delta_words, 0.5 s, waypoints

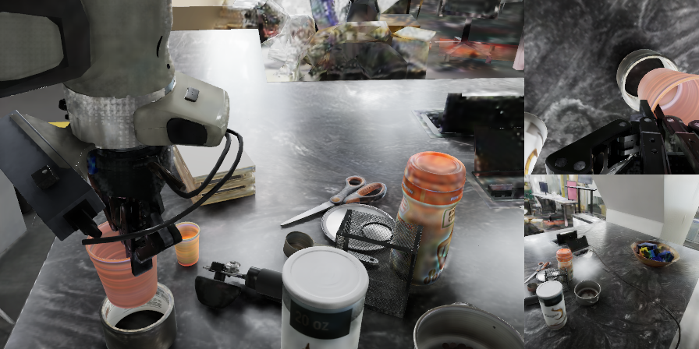R -129 356 403, -8 99 9, -66 -12 74, 4. Camera 494, 0 52 85, 100 0 0

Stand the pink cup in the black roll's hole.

R right 2 down 32 near 1 tipaway 0 close 4
